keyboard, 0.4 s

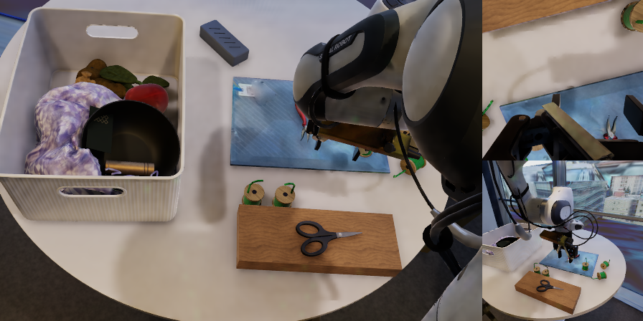R 273 746 541, 1 100 3, -97 1 25, 65. Camera 847, 10 83 55, 99 -13 0

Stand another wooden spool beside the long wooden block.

> d37 w27 q7 x1
